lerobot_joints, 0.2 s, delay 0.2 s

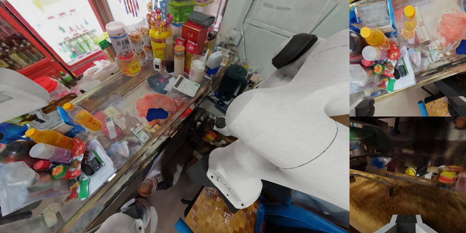R joints -71 81 6 -114 -143 130 2, 115 -544 -239, -21 -52 -83, 83 35 -44, 0. L joints 0 -38 0 -160 0 121 45, 325 236 362, -2 -1 -100, 1 -100 1, 78. Camera 59 -20 600, 42 -24 -88, -50 -87 0
{"right_j1.pos": -70.7, "right_j2.pos": 80.6, "right_j3.pos": 5.6, "right_j4.pos": -114.4, "right_j5.pos": -143.0, "right_j6.pos": 130.4, "right_j7.pos": 2.2, "right_grip.pos": 0, "left_j1.pos": 0.0, "left_j2.pos": -38.1, "left_j3.pos": 0.3, "left_j4.pos": -159.6, "left_j5.pos": -0.2, "left_j6.pos": 120.5, "left_j7.pos": 44.6, "left_grip.pos": 100}

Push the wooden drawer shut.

{"right_j1.pos": -70.0, "right_j2.pos": 80.9, "right_j3.pos": 4.9, "right_j4.pos": -110.0, "right_j5.pos": -142.5, "right_j6.pos": 134.7, "right_j7.pos": 0.4, "right_grip.pos": 0, "left_j1.pos": 0.0, "left_j2.pos": -38.1, "left_j3.pos": 0.3, "left_j4.pos": -159.6, "left_j5.pos": -0.2, "left_j6.pos": 120.5, "left_j7.pos": 44.6, "left_grip.pos": 100}
